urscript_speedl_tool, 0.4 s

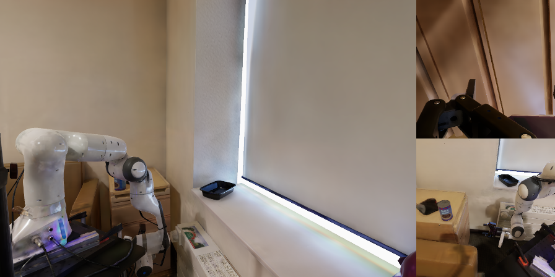R -404 722 1214, -36 -2 93, 22 -97 6, 86. Camera 518, 0 12 99, 100 -2 0

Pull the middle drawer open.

speedl(in_tool([0.002, -0.022, 0.162, -0.02, -0.57, 0.54]), a=5)
rq_move(0)
